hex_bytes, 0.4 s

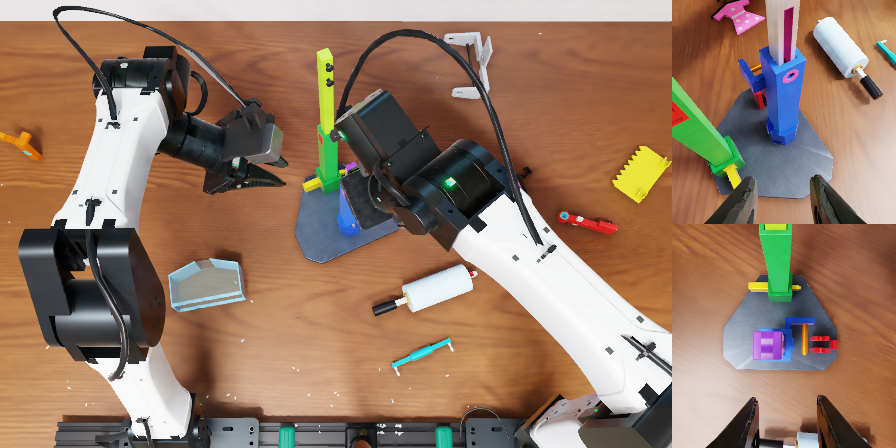R 44 662 288, -20 89 42, 90 -1 43, 25. L -83 709 324, 79 61 -7, -9 0 -100, 25. Camera 909, 0 94 33, 100 0 0

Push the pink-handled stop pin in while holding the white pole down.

6C19EA7AF7DA7988D0BAE800800800800800800BBD
